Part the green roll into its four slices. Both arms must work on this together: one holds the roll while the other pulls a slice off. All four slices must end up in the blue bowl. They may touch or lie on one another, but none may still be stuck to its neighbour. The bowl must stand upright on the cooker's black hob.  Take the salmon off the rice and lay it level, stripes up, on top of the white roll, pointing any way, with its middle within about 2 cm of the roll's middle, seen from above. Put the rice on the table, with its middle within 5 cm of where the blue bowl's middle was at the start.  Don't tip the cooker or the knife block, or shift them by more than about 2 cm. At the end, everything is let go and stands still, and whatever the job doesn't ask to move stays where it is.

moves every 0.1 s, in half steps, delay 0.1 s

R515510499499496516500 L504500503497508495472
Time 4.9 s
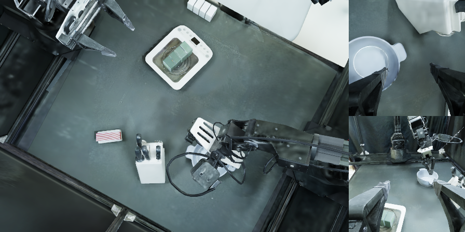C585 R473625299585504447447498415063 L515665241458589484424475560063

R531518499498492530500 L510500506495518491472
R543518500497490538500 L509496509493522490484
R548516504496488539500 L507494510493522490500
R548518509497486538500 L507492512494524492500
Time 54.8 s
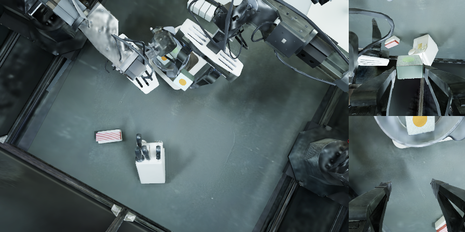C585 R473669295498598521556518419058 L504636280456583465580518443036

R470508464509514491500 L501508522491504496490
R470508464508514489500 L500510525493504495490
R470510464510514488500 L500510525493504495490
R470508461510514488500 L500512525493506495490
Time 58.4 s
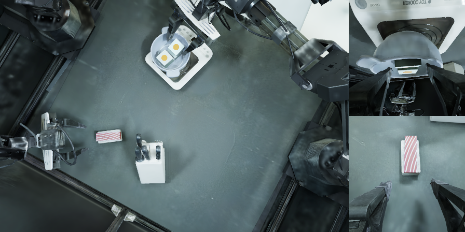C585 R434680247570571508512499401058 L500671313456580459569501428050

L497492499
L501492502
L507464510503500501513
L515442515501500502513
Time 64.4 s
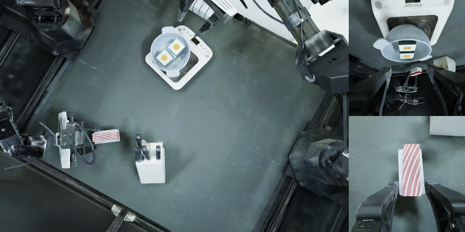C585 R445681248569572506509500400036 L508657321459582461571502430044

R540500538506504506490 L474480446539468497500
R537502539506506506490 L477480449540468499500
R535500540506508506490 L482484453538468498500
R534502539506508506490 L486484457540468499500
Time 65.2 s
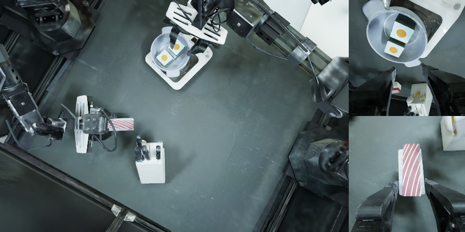C585 R456678257565576502500503400036 L503658305472595486592522467036

R532506535505508504490 L491486457539468502500
R531506533505510504490 L494486458538466503500
R528506532505510504490 L494486458537464501500
R529506530503510505490 L497484461537466501500
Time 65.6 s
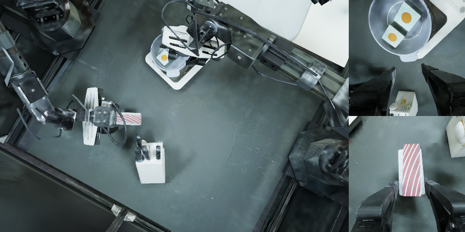C585 R462677262563578500493505400036 L502657297474596501596526490036

R528506528503510505490 L497486461538466503500
R528506528503510505490 L497486461538464503500
R527506526505510504490 L498486458536464504500
R528506524502512504490 L499488460535464502500
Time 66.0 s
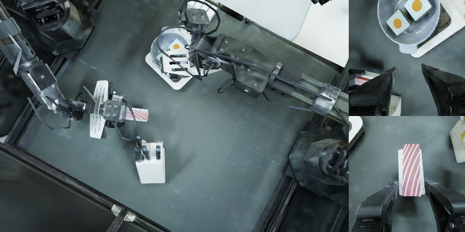C585 R467676265561579496486505401036 L503657290472595515595526515036

R527508524502512504490 L500488462535464502500
R527506522502510504490 L500488462536462504500
R526506520502510504490 L502488461534462505500
R526504520499510503490 L502490461534462505500
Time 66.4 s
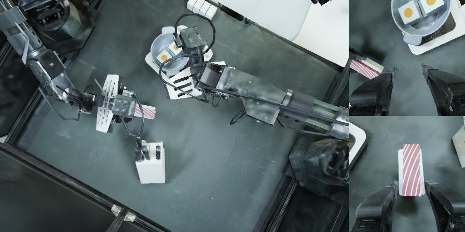C585 R473675268560580491478505402036 L504656282466590527589522540036

R528504519499512503490 L502490461533460503500
R527504517501512502490 L501492459531460504500
R529504516501512502490 L499492460531460504500
R531504515499512503490 L499494460531460504500
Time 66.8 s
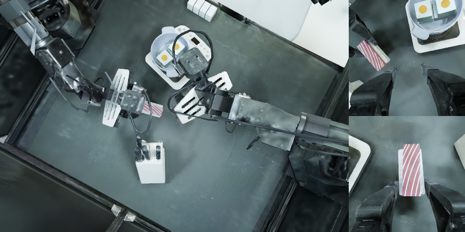C585 R479673270559579485469505405036 L505655275456583535576513564036

R533502514496512502490 L498498458531458504500
R534500514496512500490 L495502460530460505500
R532500513497512499490 L493502465525464505500
R523502510497510499490 L495502473520472503500
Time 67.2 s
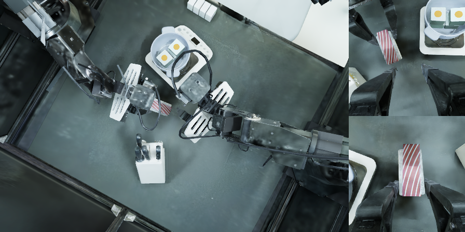C585 R485671271559578480462504408036 L505655269448577537561503579036

R518502509497506499490 L492506484514482501500
R515504508497506499490 L489510492509488500500
R513506507 L486512496504492500500
R513506507496504502490 L487518498502494499500
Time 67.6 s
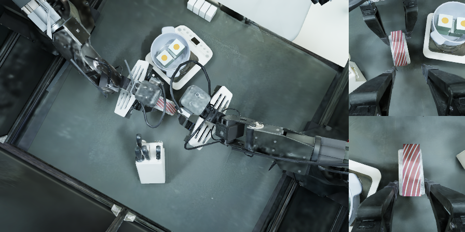C585 R489670272559577475457504410036 L505655267443573538553498585036

R512504505496504502490 L486522499504494498500
R514504506496504500490 L487524500504494498500
R511504503 L488520499504494498500
R505506502 L492518498
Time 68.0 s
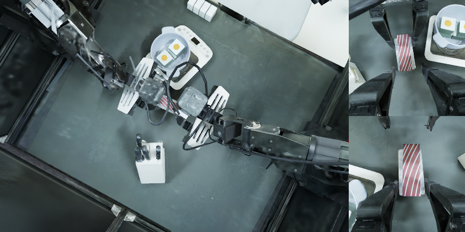C585 R491669273559576473455503411036 L503656267442572537551497586036

R500508500 L495516498
R500508500 L496514497
R500508500 L496514497
R498508501 L496514497
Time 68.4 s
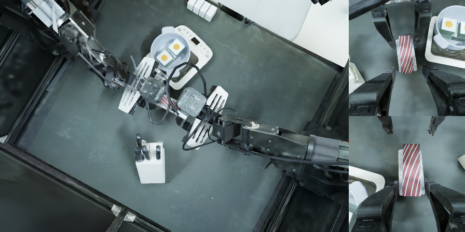C585 R492669273559575472454503411036 L503657267441572537550496586036

R498508501 L496510497
R498508501 L496506497
R499508503 L498502496
R499508503
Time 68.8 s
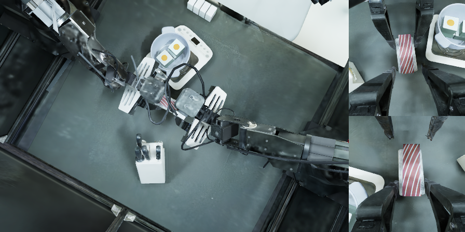C585 R492669273559575471454502411036 L503658267442572537550496587036

R499508503
R498504501
hold
hold
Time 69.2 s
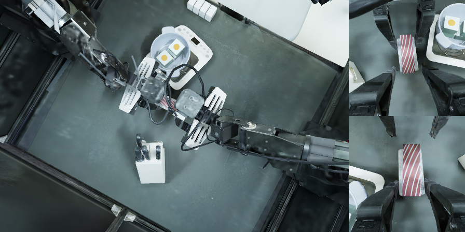C585 R492670273559576472455502411036 L502658267442572537550496587036

hold
L489516508
L478532514
L474536516499500503500
L475526518
L480514517
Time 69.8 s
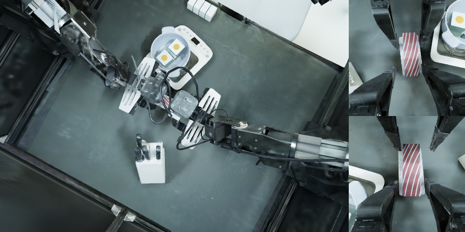C585 R492670273559576472455502411036 L500664267442573536549496587036

L487508518
R503494496 L491502514
R503492496 L493500513
R503492494 L495500512
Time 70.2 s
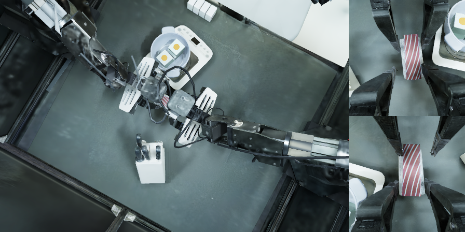C585 R491671274558577473455502411036 L498666268441572536549496587036

R503492494 L495500512
R503492496 L495498512
R502494495 L495498512
R502494495 L498500510500502500464
R503494496 L499500507500502500464
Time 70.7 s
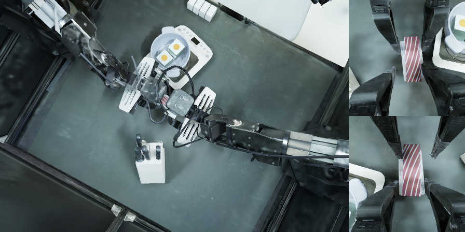C585 R491671273558577473455503411036 L498666268441572536549497587029

R504494500 L500502500499500498478
R506494503 L495500491
R506494503 L497502490
R506494503 L497500490
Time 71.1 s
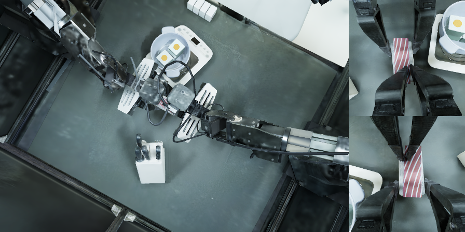C585 R491671273558576472454502411036 L498666271442572537551497586000

R506496503 L497500490
R505496504 L497488490
R505496504 L497476490
R505496504 L518462479
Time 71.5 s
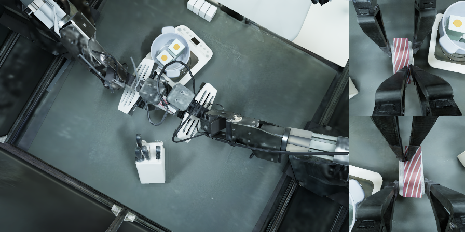C585 R491670273558576472454502411036 L498666271442573537551496586000

R502498504 L537446467
R497508504 L531458468
R489516501 L518476483
R486514494504504503490 L512490501
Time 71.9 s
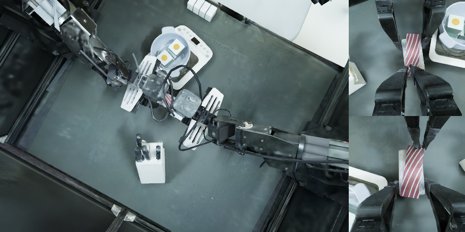C585 R493668274560575472456502410036 L501660266441573536549497587000

R486516496504504503490 L512492505
R486514496 L510490506
R489512497 L510490506
R493510499 L508492507
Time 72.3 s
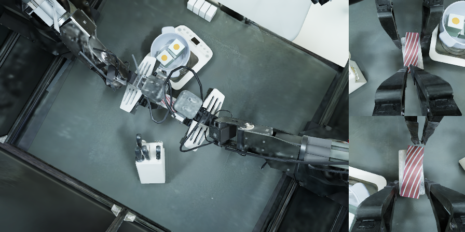C585 R493669273560575472455502411036 L502659265441573536549497587000

R496508500 L506496506
L505498504
L503500505
L502500504
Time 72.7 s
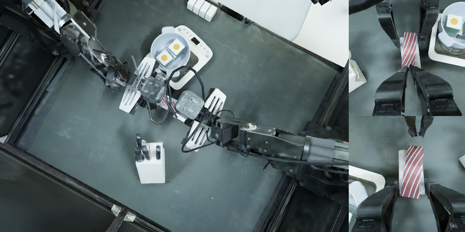C585 R492670273559576472455503411036 L502659265441573536549497587000

hold
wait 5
L496504502500506500538
L493504504498510501538
L488508502498512501527
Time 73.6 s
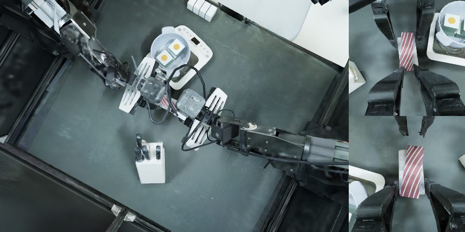C585 R492670273559576472454503411036 L503659267443573538553498585030

L482512500500514500507
L476518497500510500500
L473520496500506500500
L476514497
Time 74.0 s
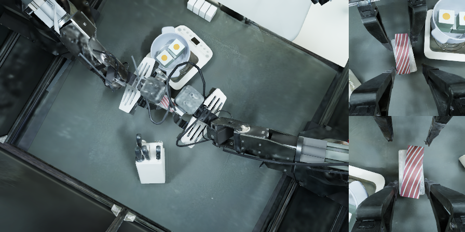C585 R492670273559576472454503411036 L502661268446573542560499580037

L478512498
L480514497
L480516497
L480510497
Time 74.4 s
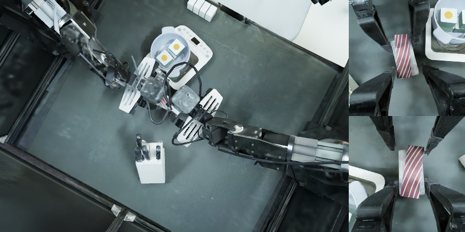C585 R492670273559576472454503411036 L501664269447573542561499579037

L480510497
L482512500
L484508499
L486506499
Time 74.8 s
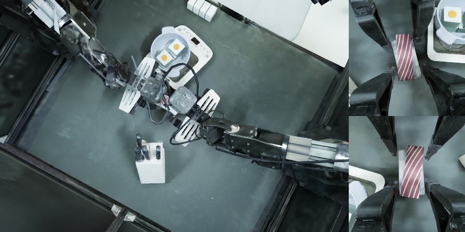C585 R492670273559576472454503411036 L499666269446573542560498580037

L486508499
L486506499
L487502498
L488500499
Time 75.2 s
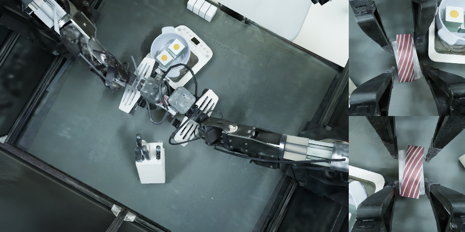C585 R492670273559576472454503411036 L499667269446573542560498580037

L488498499
L492500498
L495502496
hold
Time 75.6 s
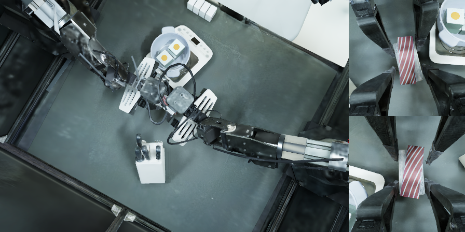C585 R492670273559576472454503411036 L498666269446573542560499580037

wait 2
L498498496
L498496496
L497498495500500500463
L500498496502500499463
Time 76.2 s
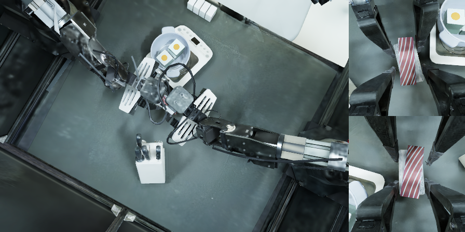C585 R492670273559576472454503411036 L497666269446573542560499580030

L501500497502500499476
L502500499500500500477
L502502499500500500477
hold
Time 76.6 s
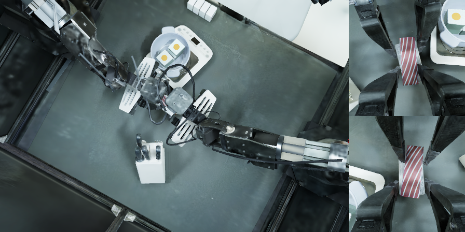C585 R492670273559576472454503411036 L497666269446573542560499580024

hold
hold
hold
hold
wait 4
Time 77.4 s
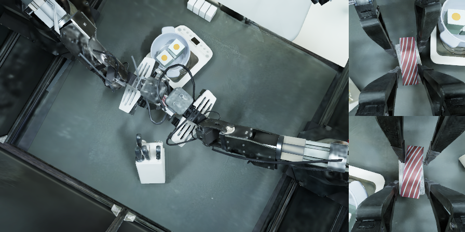C585 R492670273559576472454503411036 L497666269446572542560499580024

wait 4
L502488499
L503476496
L521462484
L537448471
R497504504 L528454476
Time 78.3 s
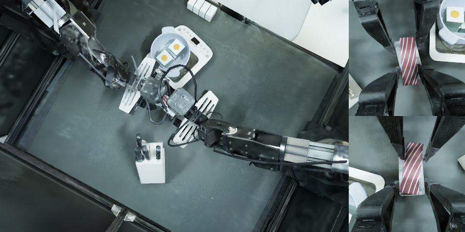C585 R492668272560575471454502411036 L500665267447574542561498579024

R495514507 L513466486
R495514507 L502476495
R499506503 L504492498
L502494499
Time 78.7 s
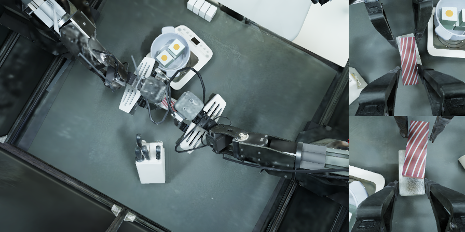C585 R492670273559576472455502411036 L502660265446573542561499579024

L502494499
L502496499
L500496500
hold
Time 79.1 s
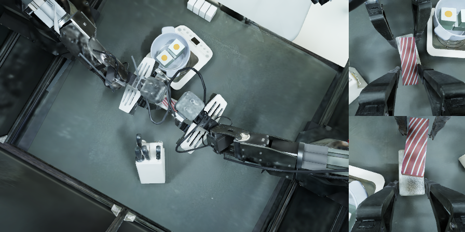C585 R492670273559576472455502411036 L502660265446573542561499579024

hold
hold
R495512498502506504490 L504494529500510500490
R488524495503514505490 L509490559499520498490
R486532496504514507490 L512484582499526498490
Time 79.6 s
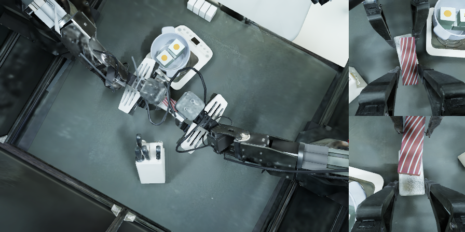C585 R491671272557576471451503413036 L503659266447573543562498578024

R493530495503514505490 L514486595501530497490
R497526490502514504490 L516492598501530497490
R499522489499514503490 L517494595502528495490
R501512493499506503490 L510498567501520497490
